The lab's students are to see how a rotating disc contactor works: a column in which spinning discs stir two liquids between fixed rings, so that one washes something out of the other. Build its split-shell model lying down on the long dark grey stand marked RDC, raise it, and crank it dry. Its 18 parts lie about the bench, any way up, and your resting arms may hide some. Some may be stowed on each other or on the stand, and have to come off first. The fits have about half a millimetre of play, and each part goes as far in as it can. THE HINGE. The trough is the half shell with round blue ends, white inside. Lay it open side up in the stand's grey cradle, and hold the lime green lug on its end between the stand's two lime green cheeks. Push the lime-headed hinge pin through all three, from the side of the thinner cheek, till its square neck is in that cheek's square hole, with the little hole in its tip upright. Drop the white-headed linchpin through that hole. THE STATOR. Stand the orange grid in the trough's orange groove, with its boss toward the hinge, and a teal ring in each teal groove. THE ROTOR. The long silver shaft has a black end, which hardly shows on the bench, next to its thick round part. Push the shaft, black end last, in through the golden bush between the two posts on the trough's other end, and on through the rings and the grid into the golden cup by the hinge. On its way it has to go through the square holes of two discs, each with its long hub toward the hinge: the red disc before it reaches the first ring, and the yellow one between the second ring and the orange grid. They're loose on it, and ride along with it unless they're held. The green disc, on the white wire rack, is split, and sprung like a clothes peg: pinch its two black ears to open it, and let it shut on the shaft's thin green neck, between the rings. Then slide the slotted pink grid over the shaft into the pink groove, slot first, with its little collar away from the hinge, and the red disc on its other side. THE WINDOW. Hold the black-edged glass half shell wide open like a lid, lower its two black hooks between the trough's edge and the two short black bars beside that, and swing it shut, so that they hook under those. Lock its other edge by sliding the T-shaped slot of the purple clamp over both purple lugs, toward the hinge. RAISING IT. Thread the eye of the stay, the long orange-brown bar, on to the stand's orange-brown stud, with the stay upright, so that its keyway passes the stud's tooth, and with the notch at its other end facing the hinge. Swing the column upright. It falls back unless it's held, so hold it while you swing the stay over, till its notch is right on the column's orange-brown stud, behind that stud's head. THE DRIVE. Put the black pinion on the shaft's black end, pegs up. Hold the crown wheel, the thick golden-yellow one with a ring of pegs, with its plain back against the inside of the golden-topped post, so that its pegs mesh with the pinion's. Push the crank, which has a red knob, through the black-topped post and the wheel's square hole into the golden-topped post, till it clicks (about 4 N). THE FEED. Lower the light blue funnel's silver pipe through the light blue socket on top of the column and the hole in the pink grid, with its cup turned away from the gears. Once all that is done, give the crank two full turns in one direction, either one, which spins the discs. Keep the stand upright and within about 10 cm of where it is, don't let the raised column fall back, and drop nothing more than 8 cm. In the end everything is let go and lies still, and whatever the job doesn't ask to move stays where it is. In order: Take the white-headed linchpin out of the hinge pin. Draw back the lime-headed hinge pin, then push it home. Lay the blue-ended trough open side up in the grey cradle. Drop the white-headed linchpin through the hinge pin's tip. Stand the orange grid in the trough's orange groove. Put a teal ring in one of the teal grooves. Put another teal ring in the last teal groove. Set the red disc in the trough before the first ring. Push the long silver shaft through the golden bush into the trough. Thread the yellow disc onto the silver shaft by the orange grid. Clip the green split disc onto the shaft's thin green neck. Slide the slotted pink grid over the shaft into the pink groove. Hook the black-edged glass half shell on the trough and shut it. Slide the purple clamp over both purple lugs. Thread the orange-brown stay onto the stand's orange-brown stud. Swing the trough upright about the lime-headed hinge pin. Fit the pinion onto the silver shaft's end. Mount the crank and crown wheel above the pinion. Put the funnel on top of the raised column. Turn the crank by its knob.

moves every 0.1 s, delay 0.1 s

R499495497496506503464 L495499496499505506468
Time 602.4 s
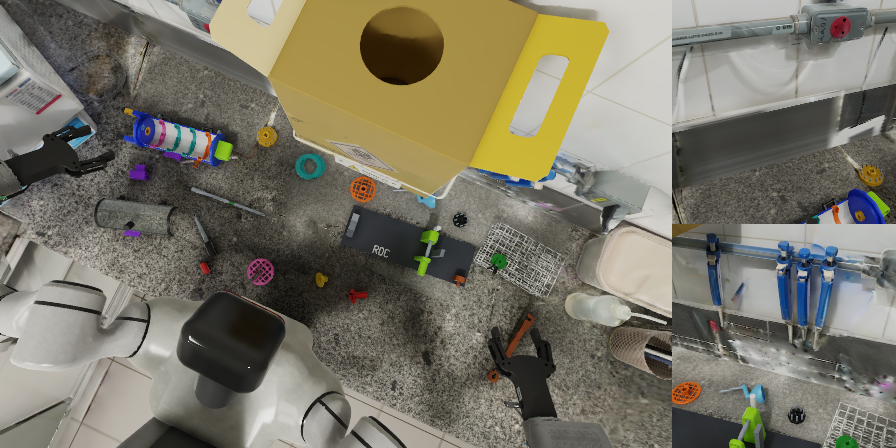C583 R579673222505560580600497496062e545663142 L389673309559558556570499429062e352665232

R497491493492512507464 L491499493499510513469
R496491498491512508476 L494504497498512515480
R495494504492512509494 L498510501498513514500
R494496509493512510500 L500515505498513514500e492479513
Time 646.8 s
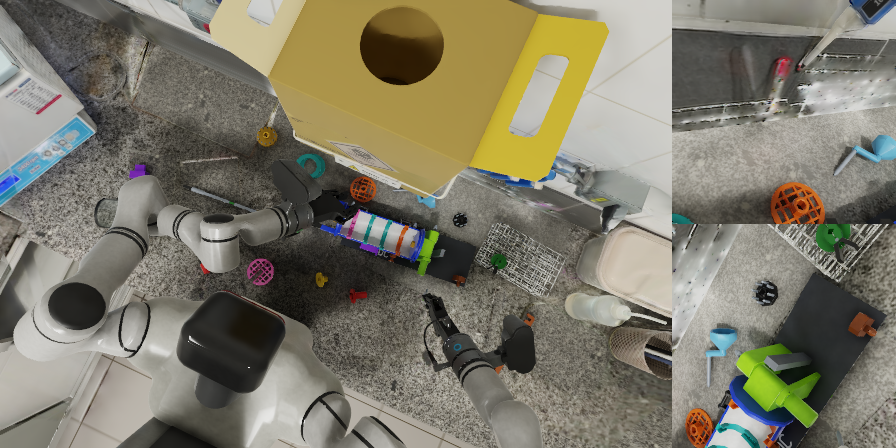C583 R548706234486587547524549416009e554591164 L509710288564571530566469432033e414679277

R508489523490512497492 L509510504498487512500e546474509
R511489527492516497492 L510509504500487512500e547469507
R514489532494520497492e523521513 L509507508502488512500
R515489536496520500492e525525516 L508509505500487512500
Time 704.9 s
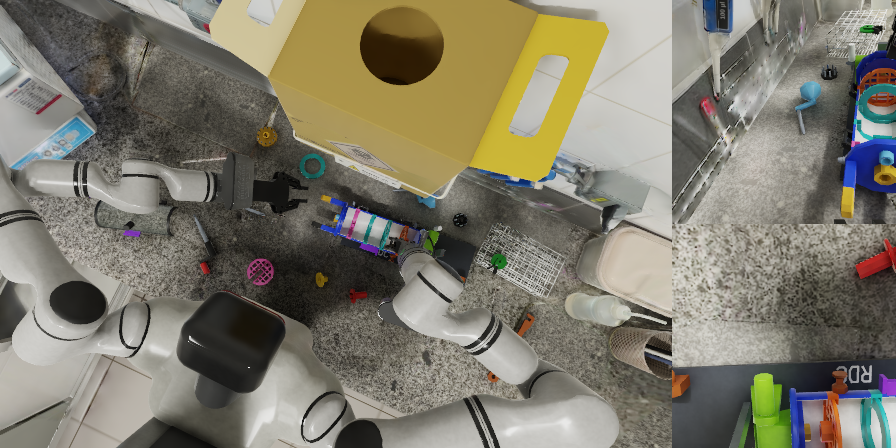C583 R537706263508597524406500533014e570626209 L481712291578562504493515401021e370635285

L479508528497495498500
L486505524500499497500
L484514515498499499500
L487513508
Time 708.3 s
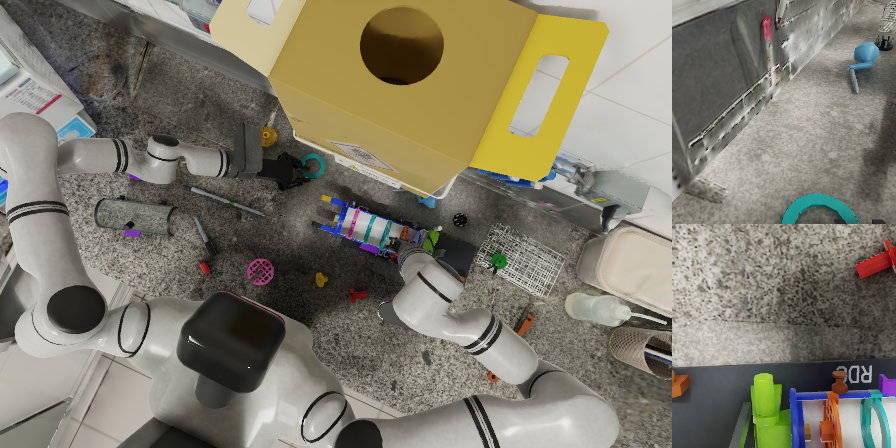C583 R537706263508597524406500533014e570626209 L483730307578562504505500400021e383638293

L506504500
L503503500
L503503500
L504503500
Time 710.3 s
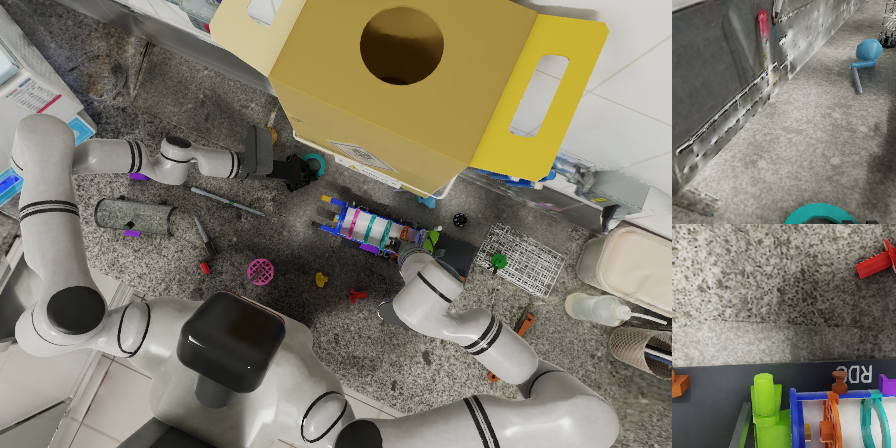C583 R537706263508597524406500533014e570625209 L487732307578562504504500400010e387641294

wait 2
R497493497499507504517 L500495500
R494486495498514508517 L500491500
R494489494497516509511 L500485502
R493495493496516509500 L500482502
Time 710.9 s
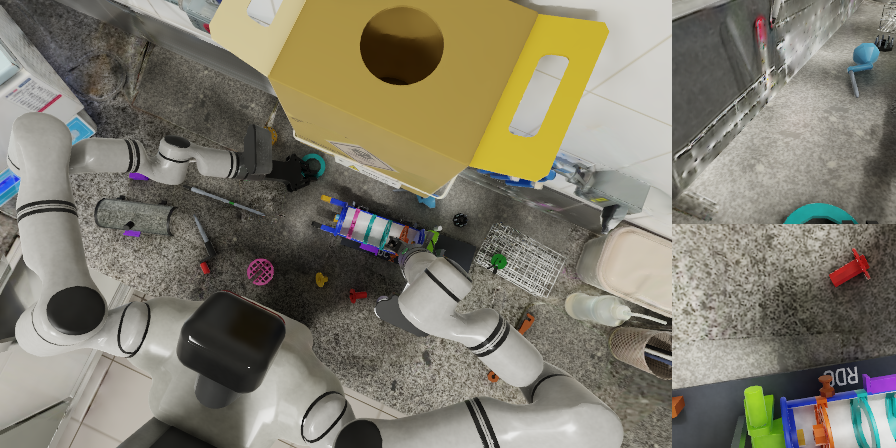C583 R535703262504598521411494545030e571624208 L487730306578562503504500400010e386639294

R492499491496516509500 L496479495494494500490
R492501490496516509500 L492479489488489501490
R492504487495517509500 L493478483486487501490
R492505486495517509500 L497476480487487500490
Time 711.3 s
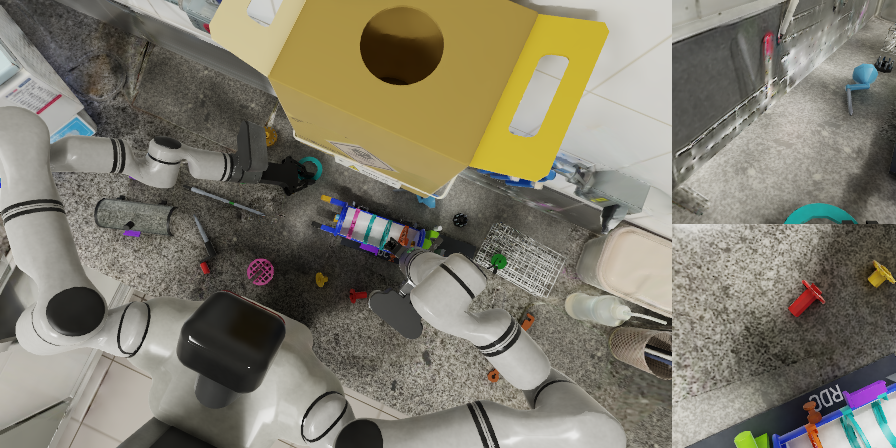C583 R532703258495599515426486566030e571624206 L486722302578563503514488402010e383633293

R496502492497509505500 L497487487492492500490
R496503491497509504500 L497490487492492501490
R494505486496514506500 L502483479488489501490
R495504489497509505500e503508493 L502488483491493500490
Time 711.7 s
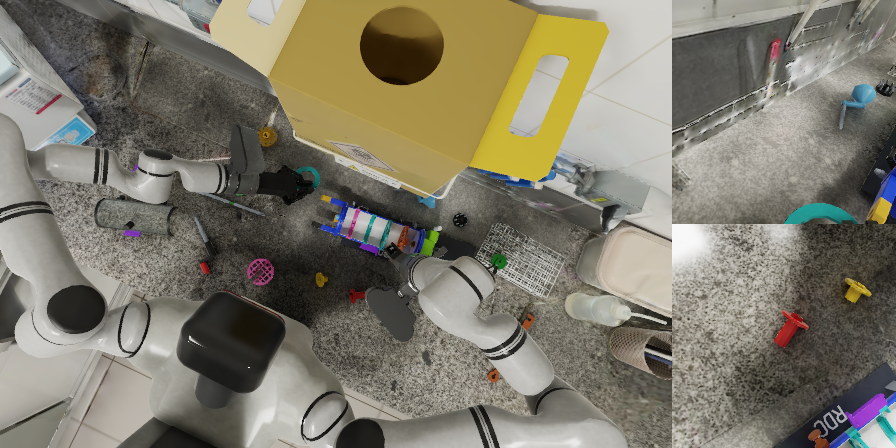C583 R530705253489599511441484579030e572625203 L487714294577563505527473408010e378631291

R496505488496510505500e502509493 L500491486491492501490
R493508483494515506500 L503484479487489501490
R491511478493516507500 L507482472484490501490
R492511477493515507500 L506485475483491501490
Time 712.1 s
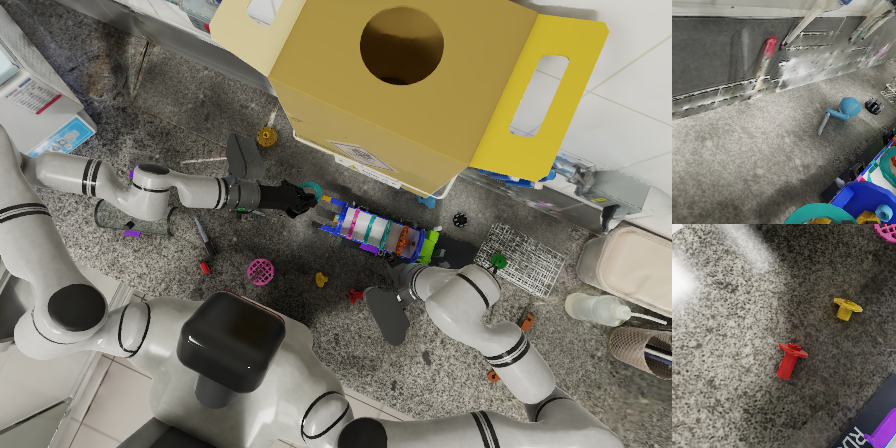C583 R527707247482598507458486590030e573628199 L488707286576564504540458418010e377632290

R493513475492516507500 L509484477484492501490
R493514475492516507500 L509485478484492503490
R492519478491516506500 L511486480484492504490
R491522481490516506500 L511487481484492504490
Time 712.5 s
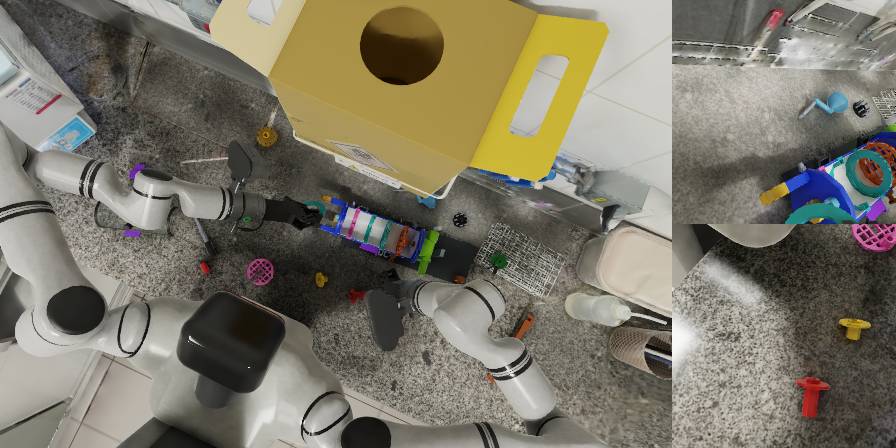C583 R524713237474597501481494598030e574631192 L492701277574567498551442437010e381630292

R493514490495509504500 L511489483485490504490
R498504497499503501500 L512490484485489504490
L513492484486489503490
Re500505500 L513492487487488503490
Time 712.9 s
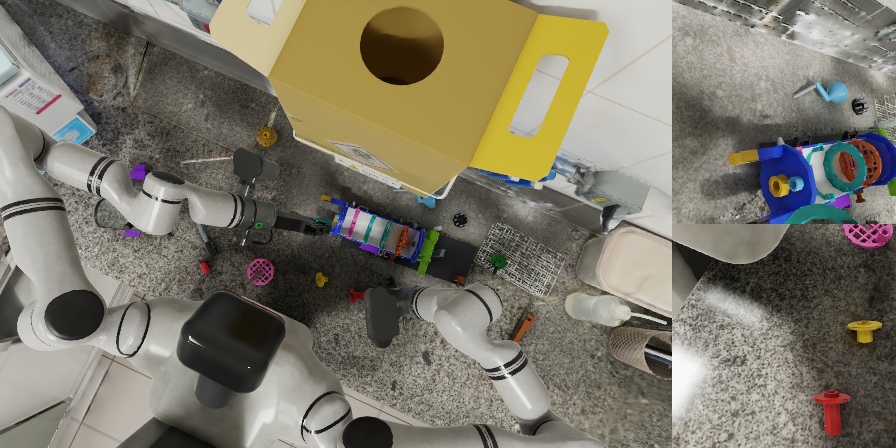C583 R522717234470595498493500600030e574634190 L496697270571570494563433461010e389629295

Re500505500 L513494489488488502490
L514495491488487501490e518517504
L514498494488487500490e516523503
L513500493488487499490
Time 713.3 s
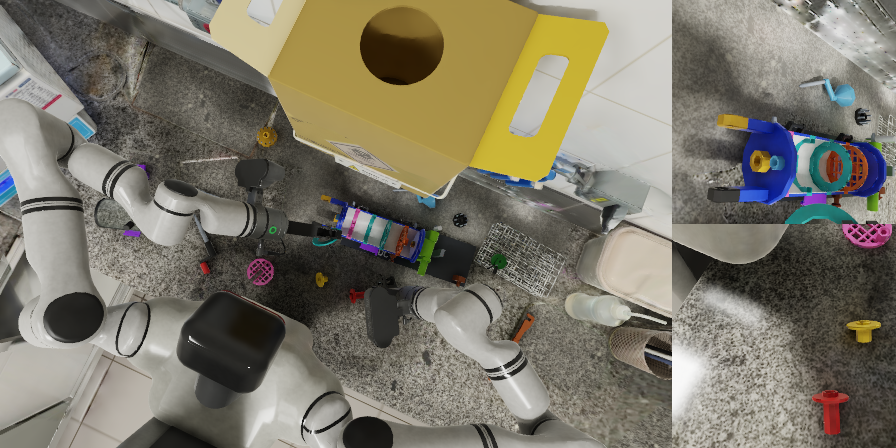C583 R522717234470595498493500600030e574635190 L502694267571571495570429488010e397633297

L513501496488486498490
L514502498489486497490
L514504501489486498490
L514505501488486498490
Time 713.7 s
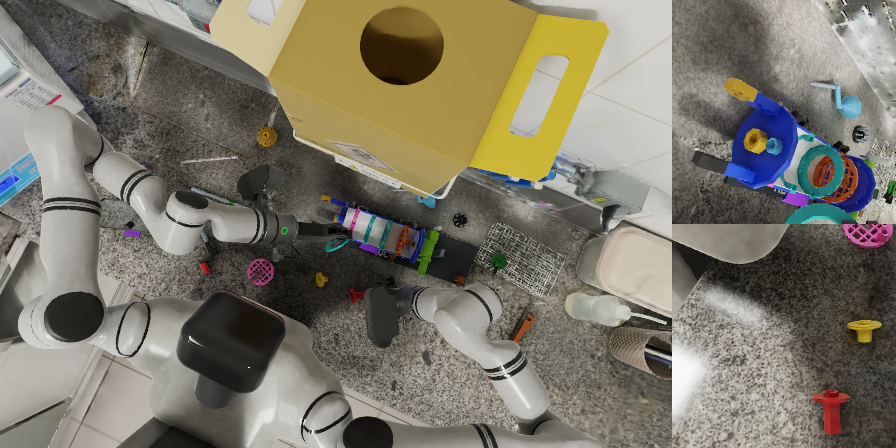C583 R522717234470595498493500600030e574635190 L507695266573568499567428516010e402641297

L515507504488485498490
L514509506488486499490
L514510508488486499490e511528492
L513511510488485499490e512529490
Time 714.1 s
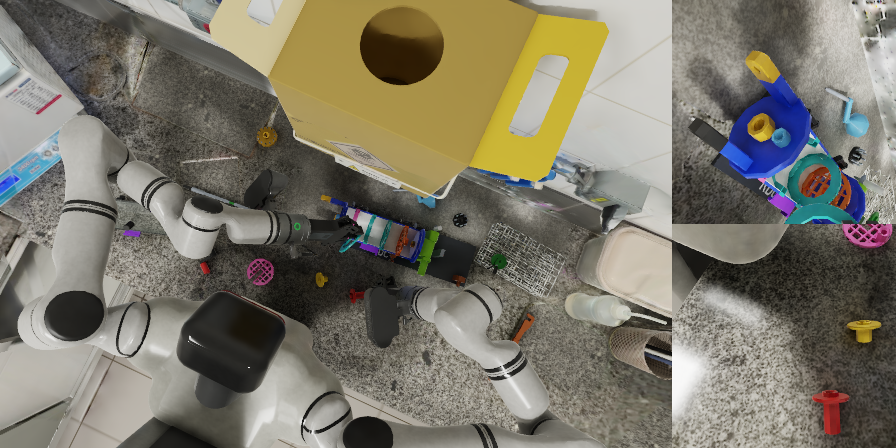C583 R522717234470595498493500600030e574635190 L513697269574567503560431542010e407650295

L512515509488484500490
L512515510490484501490
L510515510492486500490
L509513508493488500490e511532481
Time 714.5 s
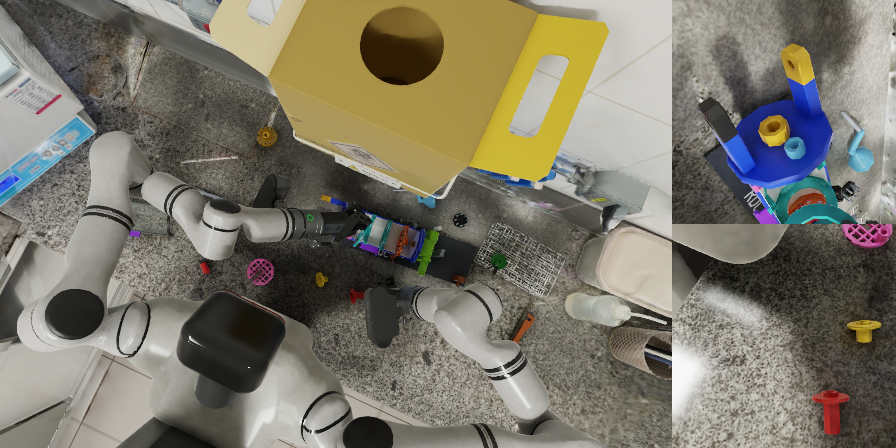C583 R522717234470595498493500600030e574635190 L517703274573568510547440565010e412660291

L506513507494490500490e510533479
L504509499495495500490
L502507500496496500490
L502507503496494500490e504518486
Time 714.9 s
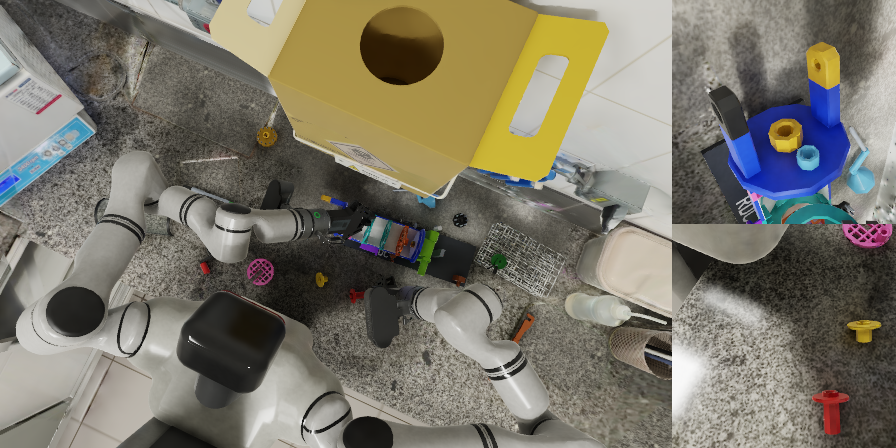C583 R522717234470595498493500600030e574635190 L520707277572568514538444574010e415670285

L501508502496495500490e504520483
L502507498496496499490
L502505501497496499490
L501505501498496500490
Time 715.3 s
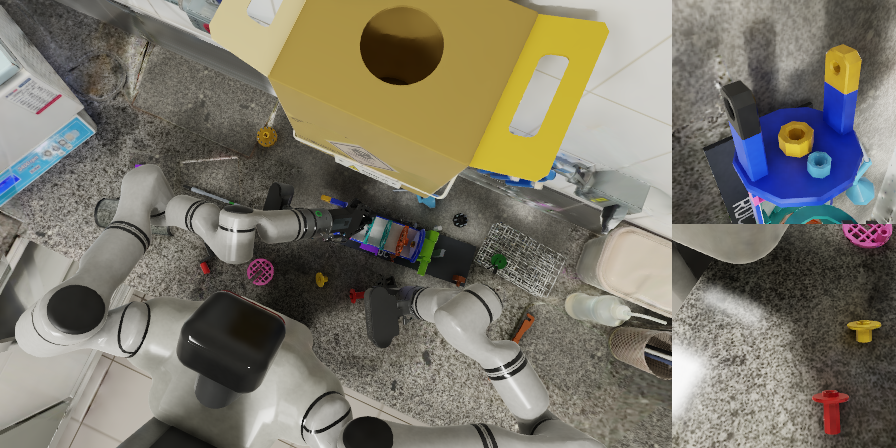C583 R522717234470595498493500600030e574635190 L520709278571569516533448579010e416675281

L501505501498497500490
L501506501498497500490
L501503501e502508492
Le502506494
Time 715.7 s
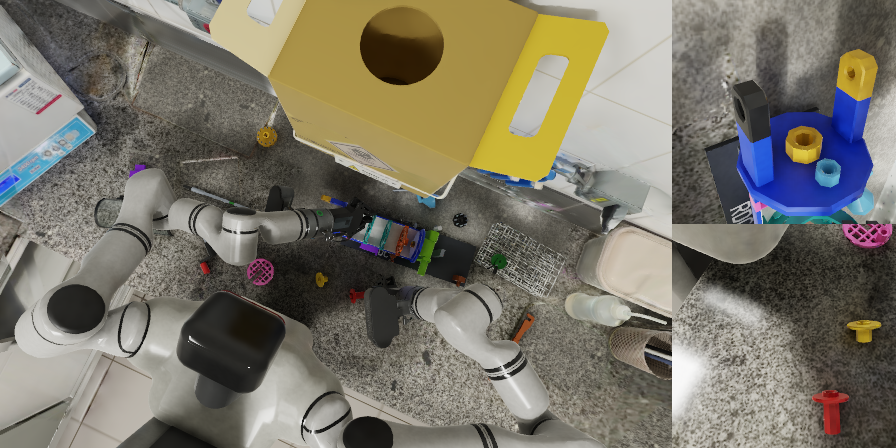C583 R522717234470595498493500600030e574635190 L520711279570569518529449581010e417677279

hold
hold
hold
L500504500
L500508500
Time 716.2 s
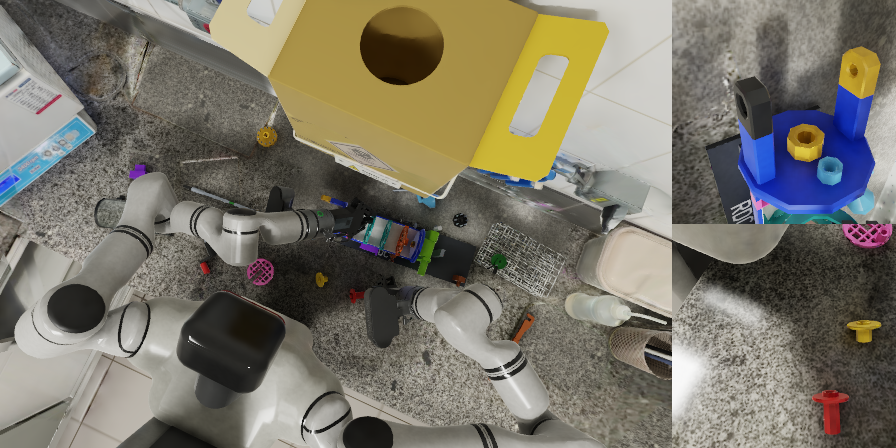C583 R522717234470595498493500600030e574635190 L521711279570569518529450581010e417678278

L500509500
L501508499
L501506500
L500504500
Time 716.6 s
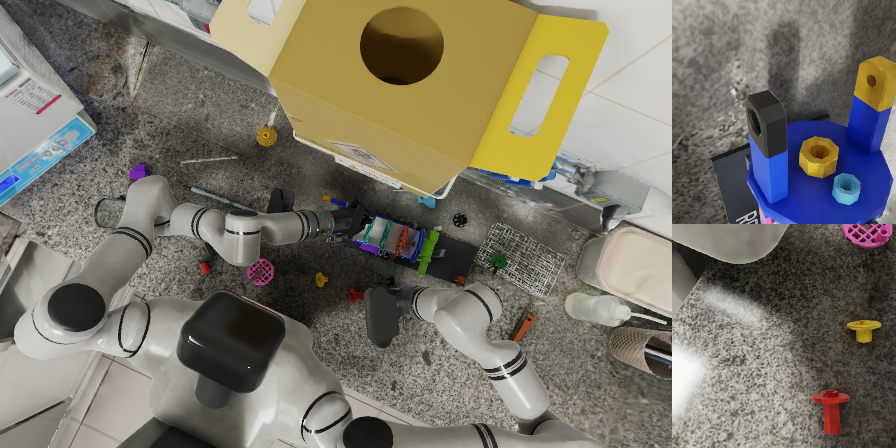C583 R522717234470595498493500600030e574635190 L521715279570569518529450582010e416679277

L500505500
L500505500
L500505500
L500505500
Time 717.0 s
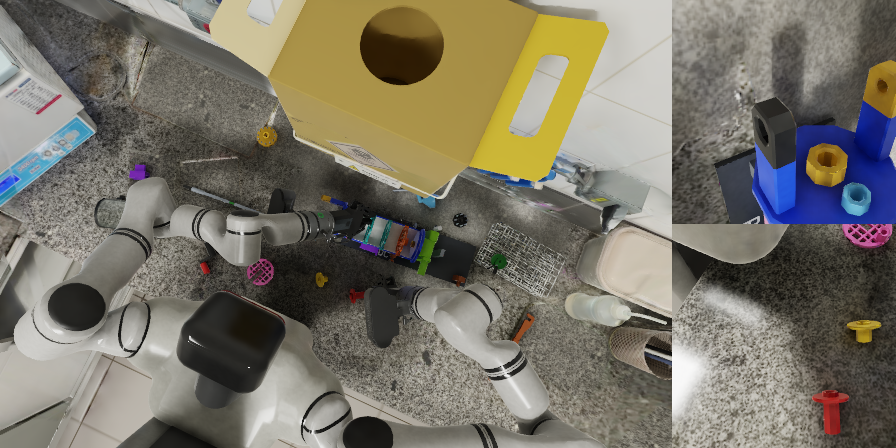C583 R522717234470595498493500600030e574635190 L521716279570569518529450582010e415680276

L500504500
hold
hold
hold
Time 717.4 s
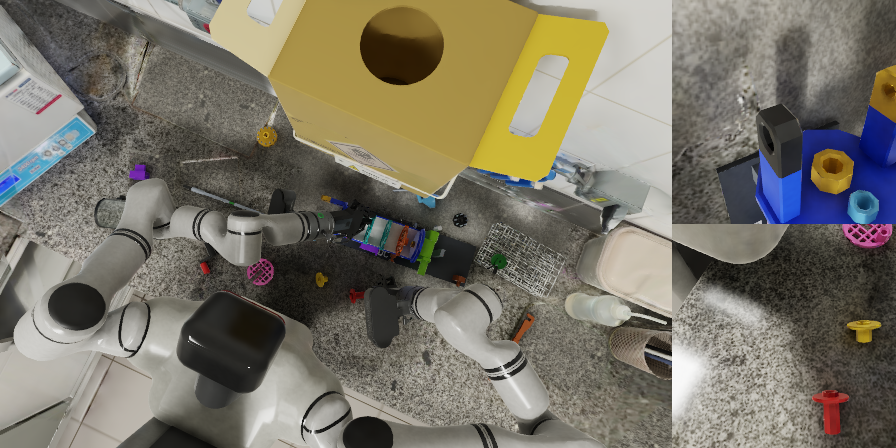C583 R522717234470595498493500600030e574636190 L521718279570569518529450582010e414680276

hold
R490509500 L500501500499501500514
R480517499 L500500500499501500512
R477522499500498502500 L500499501500500500509
R482524500
R487522500 L494493497
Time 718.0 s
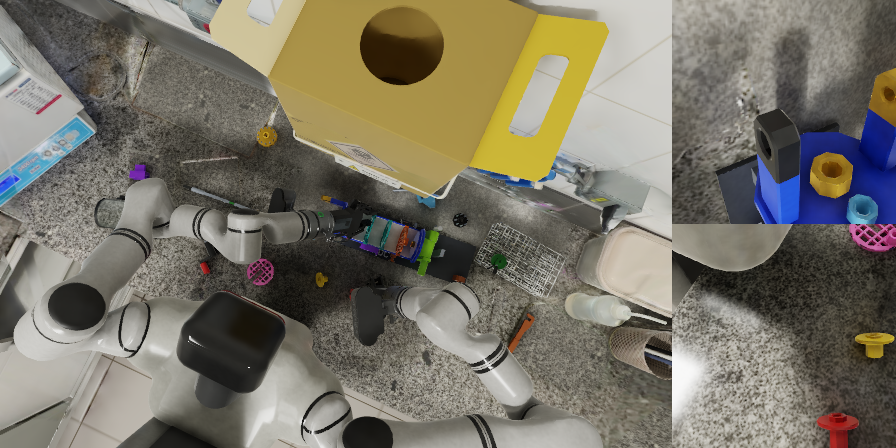C583 R516724233469595498492500600030e574641193 L521718279570569517529450582021e414680276

R491519499 L488488495
R494515499 L482483498498498499500
R496512499 L478481498496497499500
R498506501 L483485499490495497500
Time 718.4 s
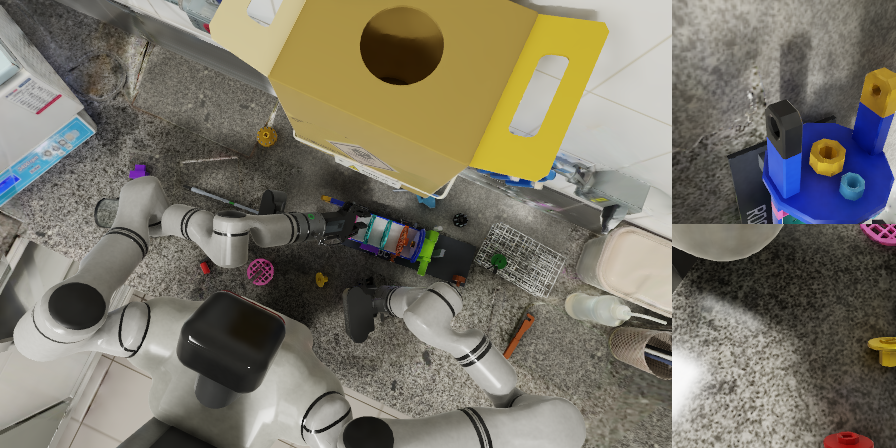C583 R513732233469595498492500600030e572647195 L516712277571568516527452583021e412680276

R499502500 L489490501485492496500e491512487
L492490502483491496500e495514484
L494489498482492495500
L495488500483493495500
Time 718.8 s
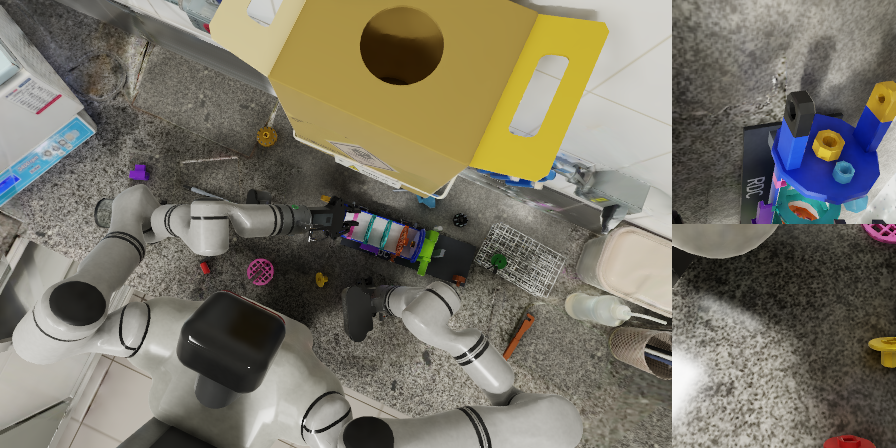C583 R512733233469595498492500600030e572648195 L511706278574567511515469594021e408683273

L495488503483493496500
L493487507482493497500
L492486508482493497500e500502497
L488485510482494497500e499501498
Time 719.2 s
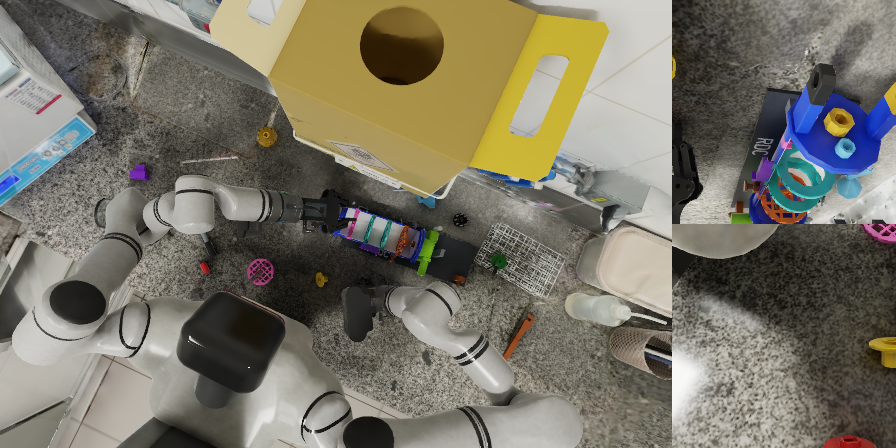C583 R512733233469595498492500600030e572648195 L509700280577563502503493600021e406683273

L486485509481496497500
L478486512484497498500
L471487514486498499500
L474491513488499500500
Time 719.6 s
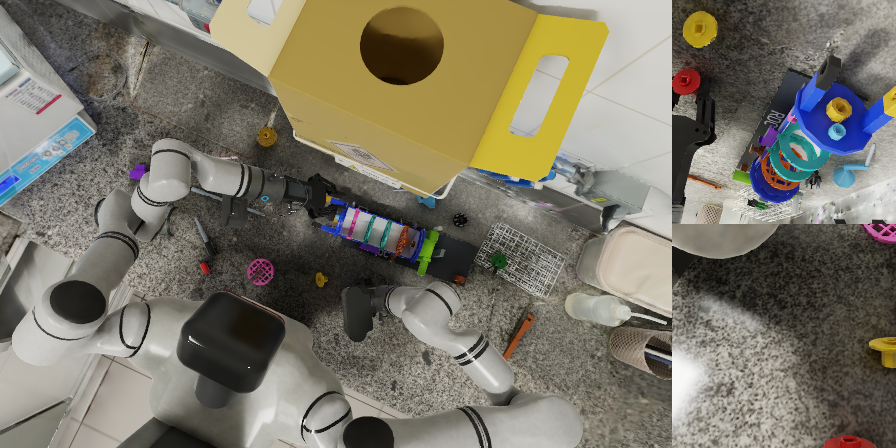C583 R512733233469595498492500600030e572648195 L502693284580559491497519598021e403682274

L472493511491501501500e491495505
L468494510493502501500e489495504
L466495509493502501500
L477497507496501501500
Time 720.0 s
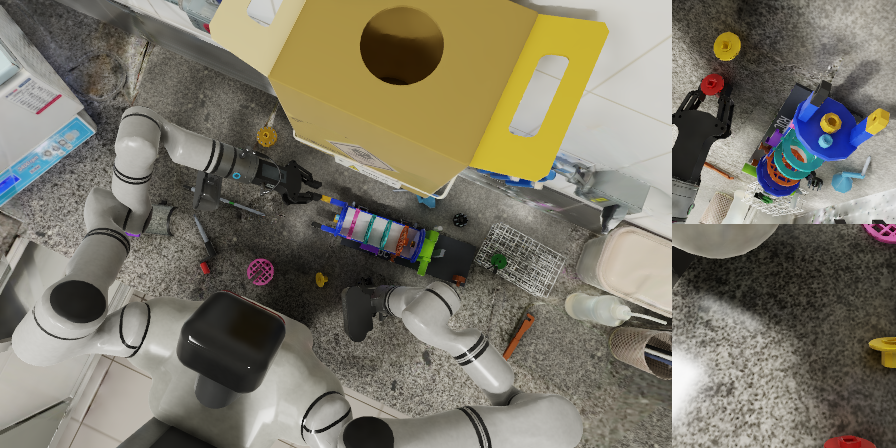C583 R512733233469595498492500600030e572648195 L490690289580558483498531595021e398680276

L476498506498501501500
L469498506498503501500
L463500509497503503500
L477499506
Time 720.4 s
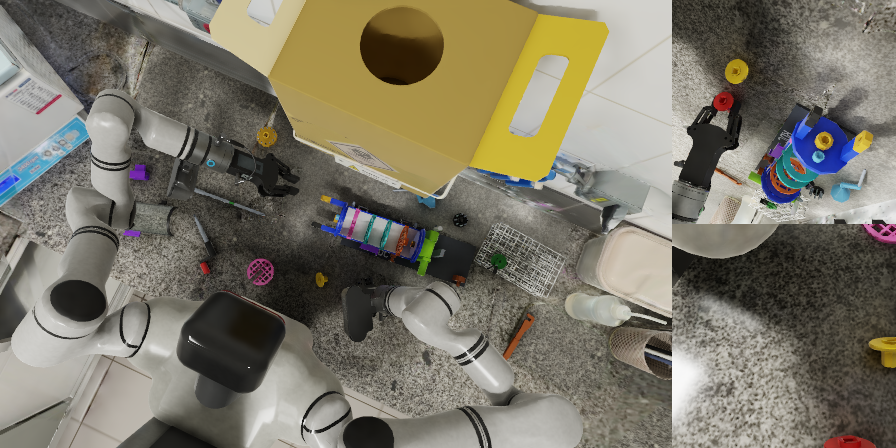C583 R512733233469595498492500600030e572648195 L478690291578559478500535593021e392677278

L477499505500502502500
L469500505500503502500
L462501507500503503500
L476500504
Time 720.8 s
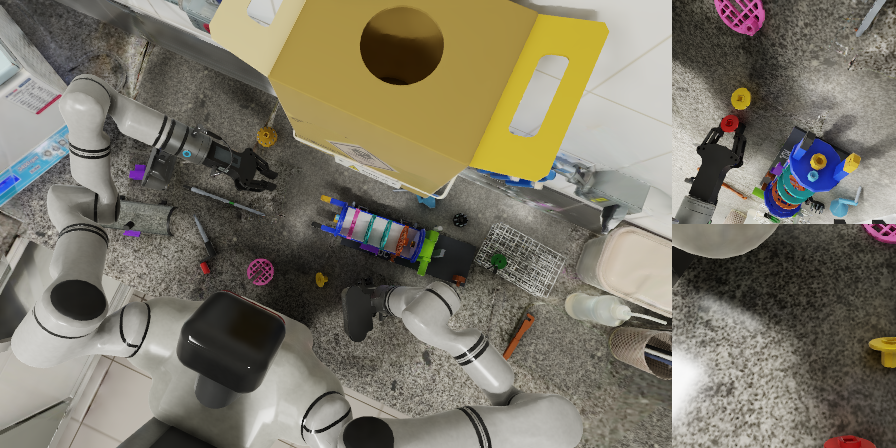C583 R512733233469595498492500600030e572648195 L467690294575561474503536593021e386673279

L476501504501502502500
L469502504502504503500e476483500
L463503505501504504500e472478500
L475501506501502503500
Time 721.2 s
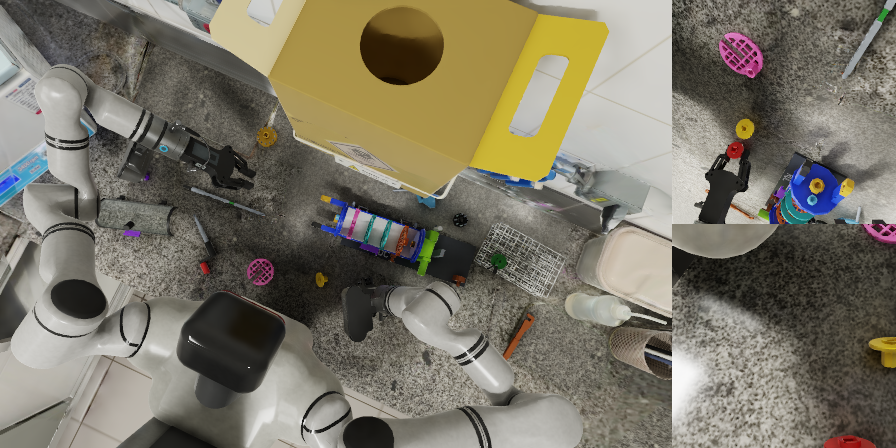C583 R512733233469595498492500600030e572648195 L455691295571564471506535593021e380668279

L475503503502502504500
L469504502504505504500
L463505504504505505500e478479497
L477502503502502503500e480481496
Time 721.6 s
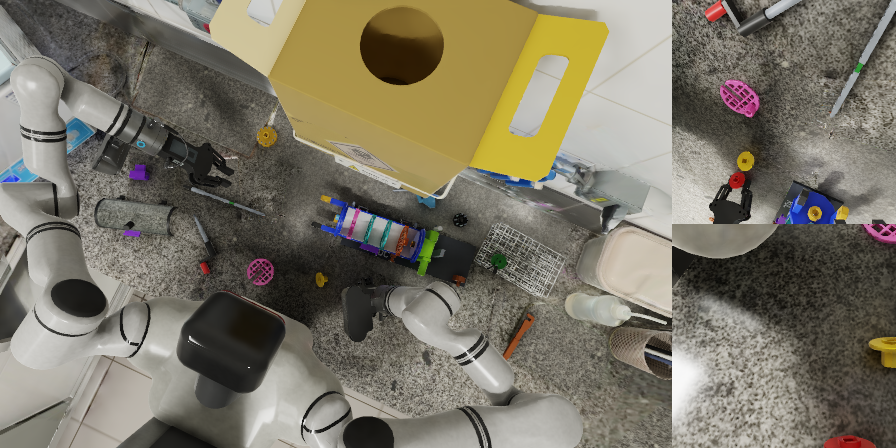C583 R512733233469595498492500600030e572648195 L443693296566569469510532594021e374663279

L476503504504502504500
L469506503507506505500
L463509503507506507500
L478505502504503504500e485482495
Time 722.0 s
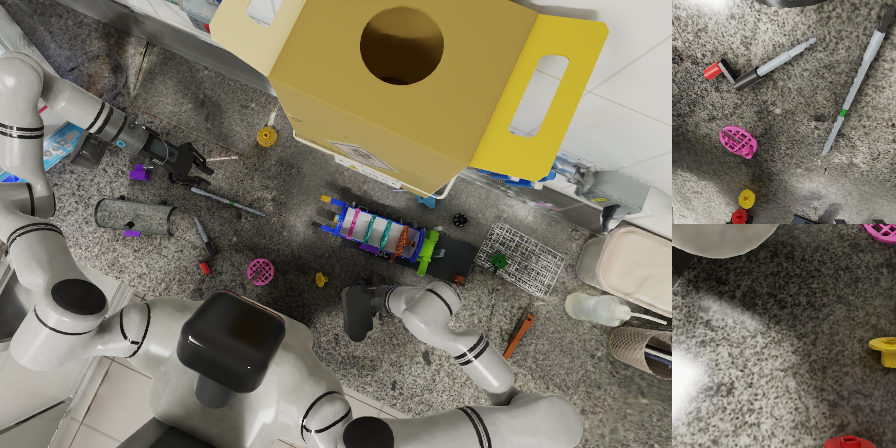C583 R512733233469595498492500600030e572648195 L432696296559575470515526595021e367656277

L480506502505504504500e484481493
L477506504508505505500
L477507502508505506500
L486504501505503504500
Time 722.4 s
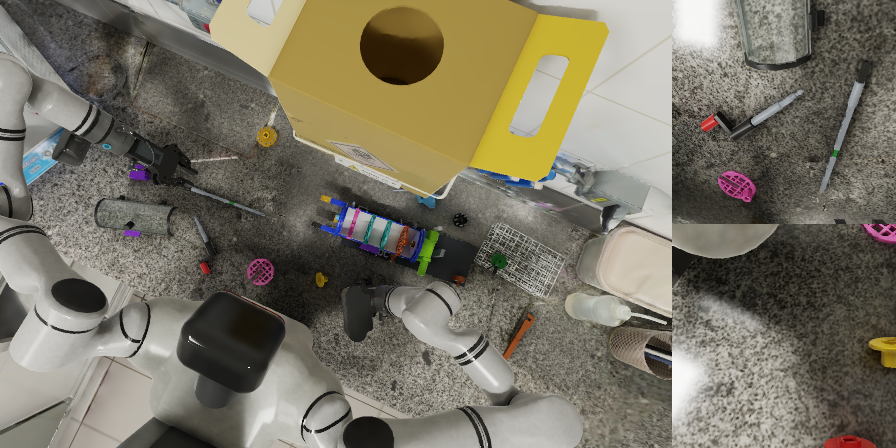C583 R512733233469595498492500600030e572648195 L423699297551582473520519596021e362651275

L490505501506504504500e491489494
L490507501508505505500e490488493
L490506501507504505500
L491505501506504504500
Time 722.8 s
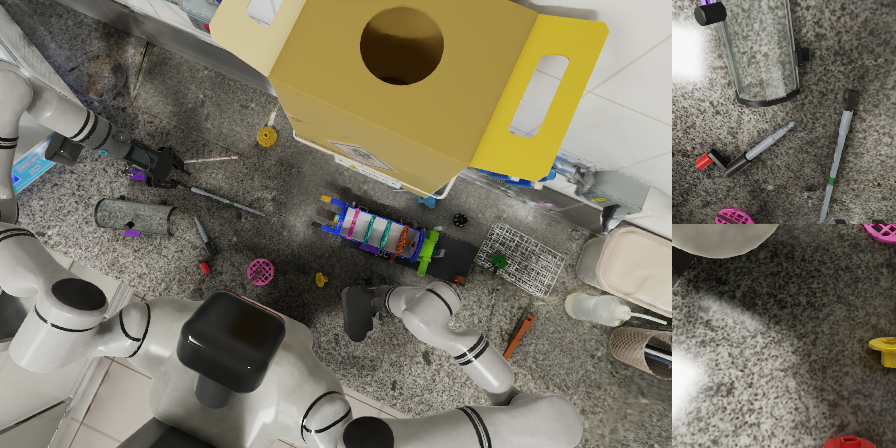C583 R512733233469595498492500600030e572648195 L418702297544587478525512596021e359648273

L495503501504502502500
L498503501504502502500
L499504501505503502500
L499504501505503503500e496495496
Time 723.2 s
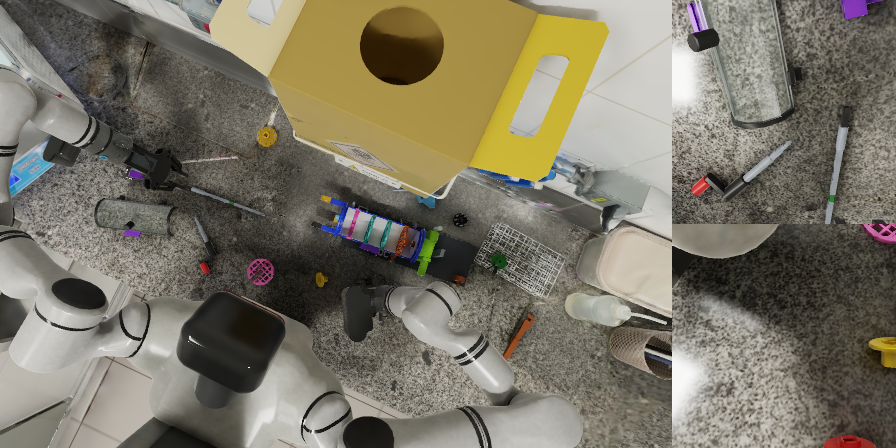C583 R512733233469595498492500600030e572648195 L416704297539590482529507595021e357648271

L498504501505503503500e496494496
L498503501506503503500
L498503501505503502500
L500501501
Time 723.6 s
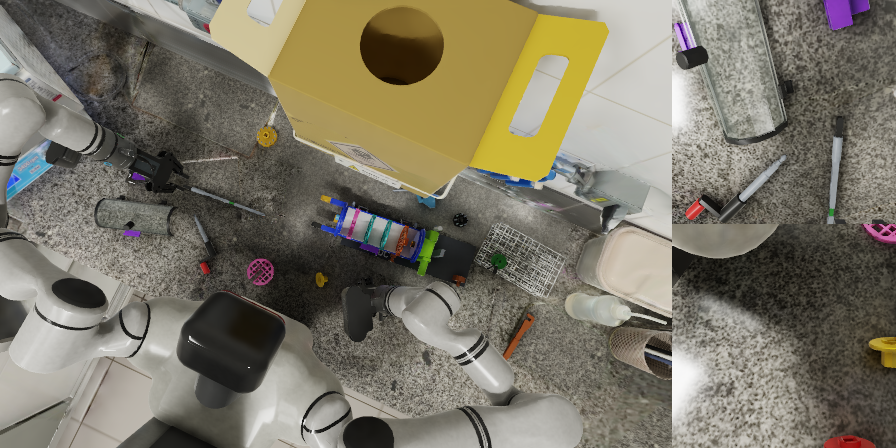C583 R512733233469595498492500600030e572648195 L416706297534593486534501594021e356646270

hold
hold
hold
R500500500500500500470
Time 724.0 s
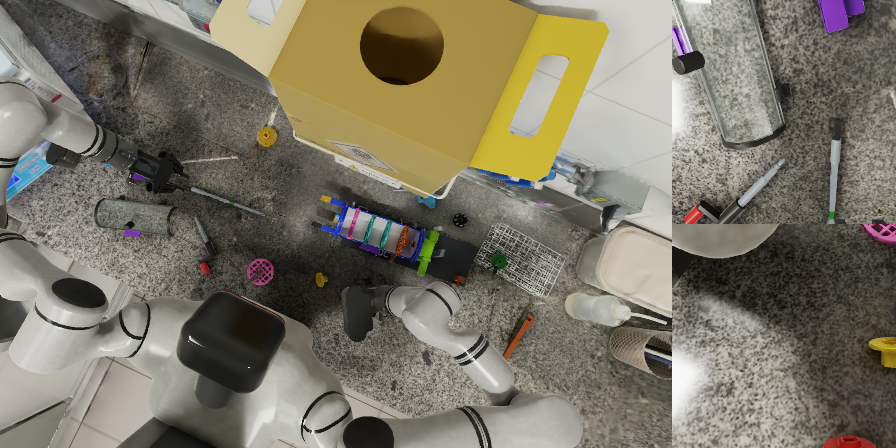C583 R512733233469595498492500600030e572648195 L415706297534593487534500594021e356647270

R500500500500500500470
R500500500500500500482
R500500500500500500486
R500500500500500500486
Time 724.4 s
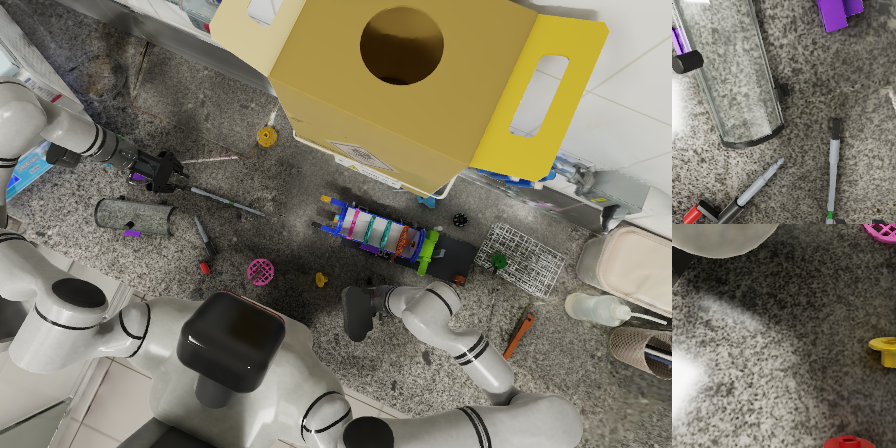C583 R512733233469595498492500600015e572648195 L416706297534593488534500594021e356647269

R500500500500500500486
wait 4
R500491500 L493510502
R500482500 L486521505
R501472506501503498490 L483524505
R501468511501505495490 L485520505
R501473511501503495490 L488515503
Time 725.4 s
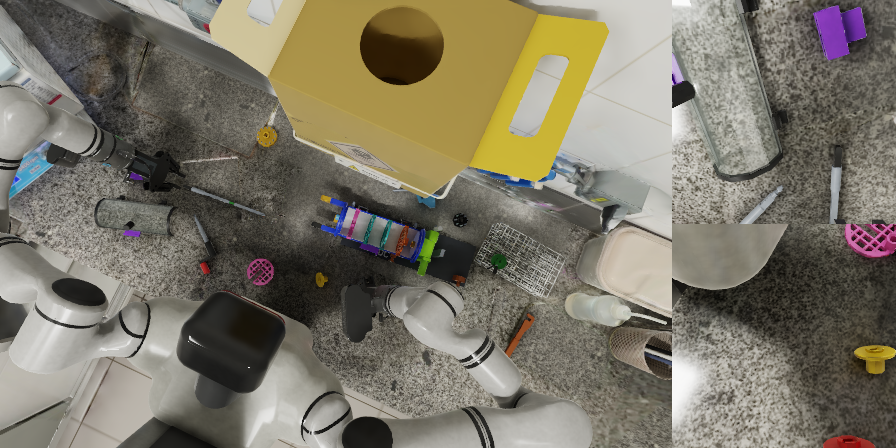C583 R512724235470595499496500600015e573643197 L410713299534593488535499594021e355649267

R500478517501503495490 L491516502
R500478524501506494490 L492518502
R498477530502506494490 L493519502
R498486518501503496490e493495521 L496512501
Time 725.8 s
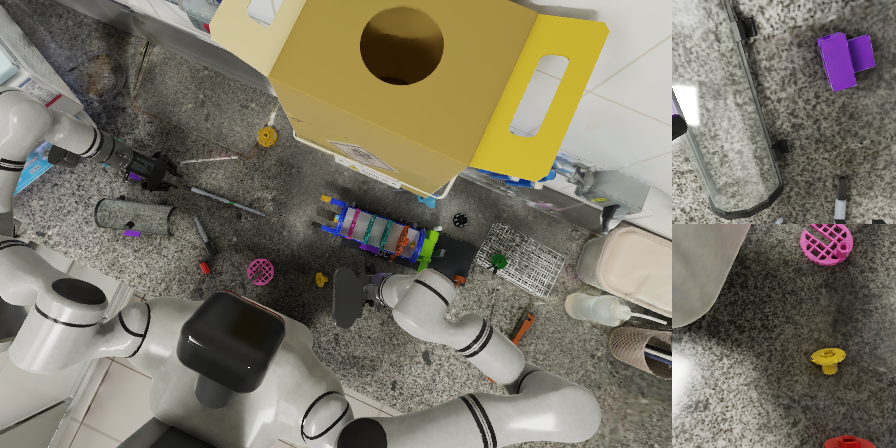C583 R512715243478598502505499600015e571636207 L406720300534593488535499594021e355652265

R498488520501503496490 L500512500
R499487526501506495490 L501517499
R497483533502506494490 L501521498
R498490519501503496490 L501513499
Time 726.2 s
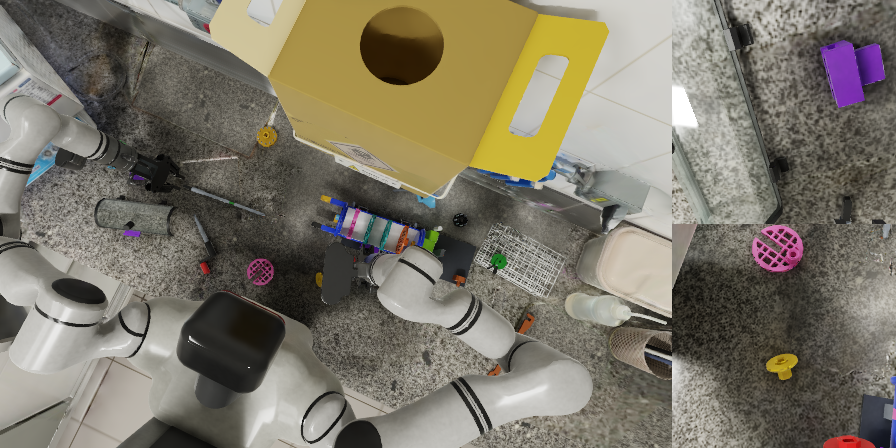C583 R512709253485599505513497599015e567632218 L406726301534593488535500594021e355655264

R497492520502504496490 L503509499
R499492526502507494490 L504510499
R497490530502506495490 L504510498
R498493521501504496490 L503508498
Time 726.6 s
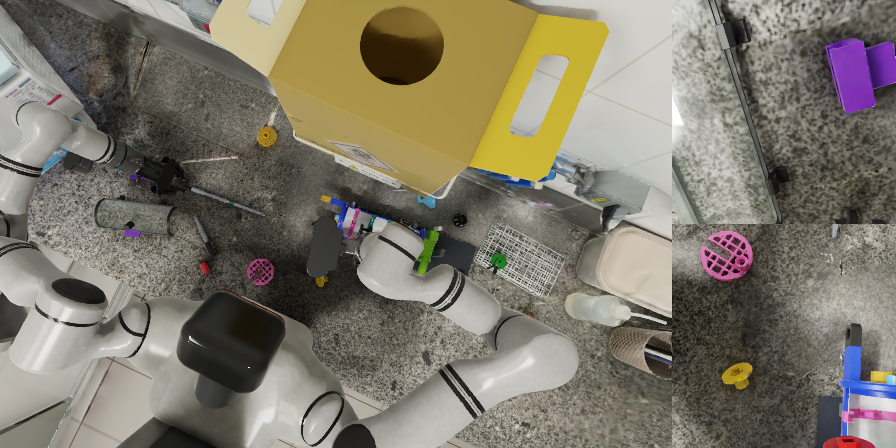C583 R511705263492599508522494597015e561629226 L407730300534593488534500594021e356657263

R499500516502504496490 L502506498
R499505514502504496490 L502505498
R499506512501503497490 L502504499
R498505510501503498490 L501503499
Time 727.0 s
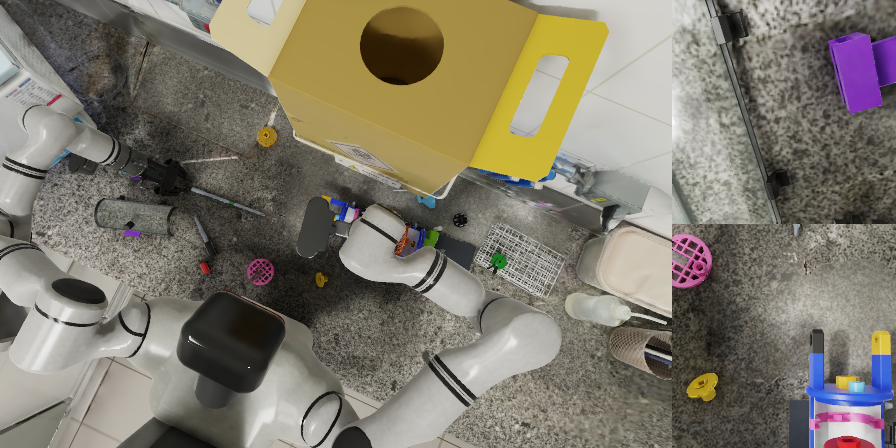C583 R511706270498599511528490596015e556627232 L407732300534593488534500594021e357659263

R499504508501503498490 L501503499
R499503506 L501503499
R499502505501501498490 L501502499
R499502505 L501502499
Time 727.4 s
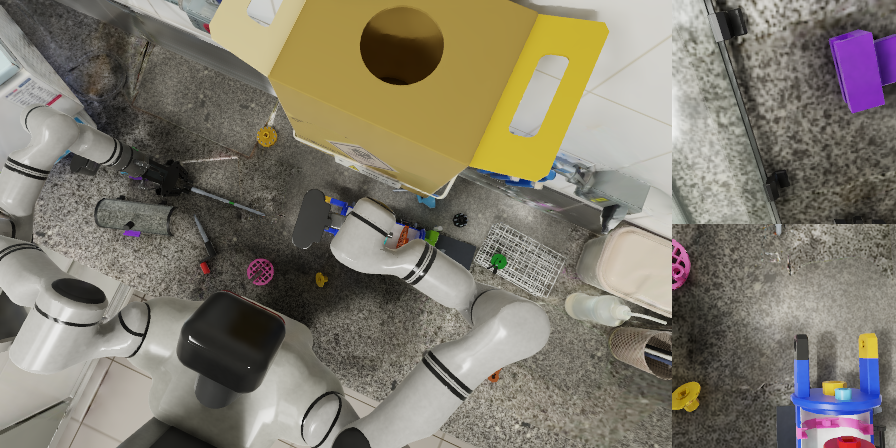C583 R511707273501599512531488594015e553628235 L408732300534593488534500594021e357659263

R499502505500501499490e495506504 L501502499
R500503505500502499490e496506504 L501502499
R499502503
hold
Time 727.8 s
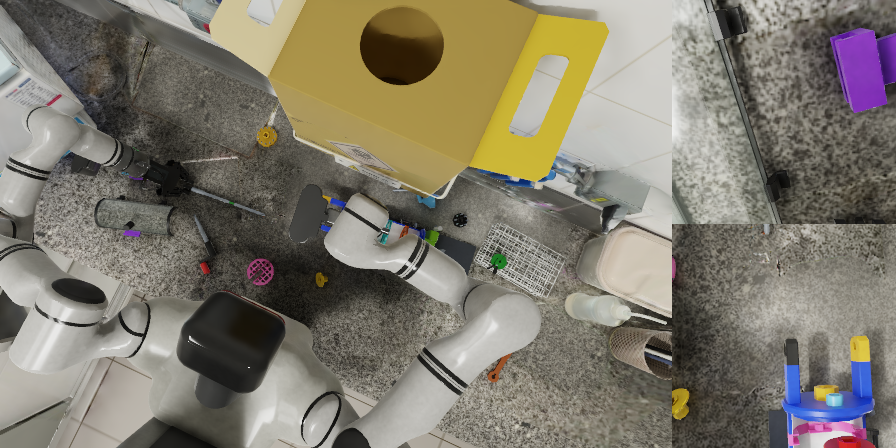C583 R510708275503599512533487594015e552629236 L408733300534593488534500594021e357659263

hold
hold
hold
L500501500500500500479
L500501500500500500479
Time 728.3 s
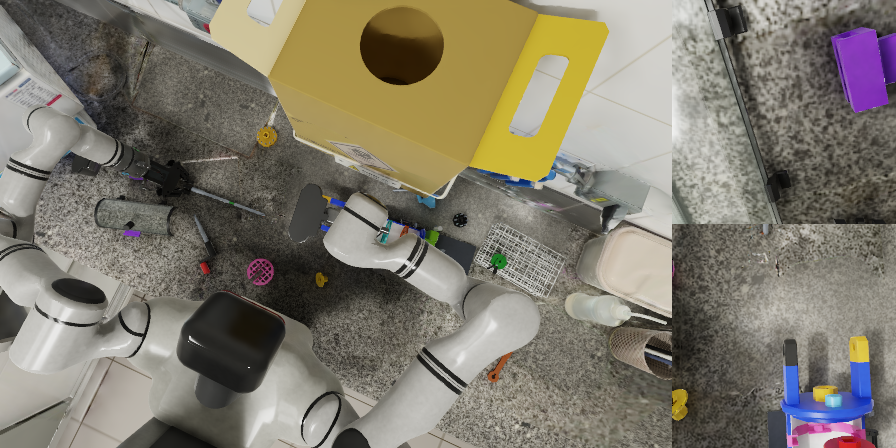C583 R510708275503599512533487594015e551629236 L408733300534593488534500594016e357659263

L500500500500500500490
L500500500500500500494
L500500500500500500494
L500500500500500500494
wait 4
R500507500 L500495500
R499514500 L500491500
